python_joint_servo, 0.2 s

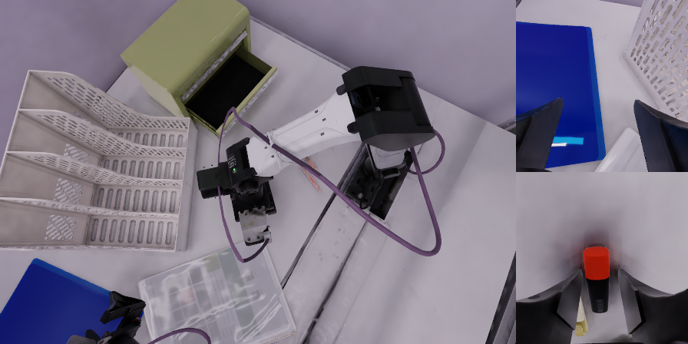R joints 42 110 68 -49 -14 -92, 238 -74 16, -18 17 -97, 70 71 -1, 44. L joints 4 86 12 63 2 -7, 359 320 96, 98 2 -19, 5 -99 12, 87. Camera 150 21 736, 14 -21 -97, -85 -53 -1
right.servo_j([0.741, 1.918, 1.194, -0.860, -0.248, -1.613])
right.gripper.move(0.044)
left.servo_j([0.065, 1.495, 0.206, 1.101, 0.040, -0.118])
left.gripper.move(0.087)

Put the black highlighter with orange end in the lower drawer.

right.servo_j([0.743, 1.927, 1.160, -0.820, -0.248, -1.602])
right.gripper.move(0.000)
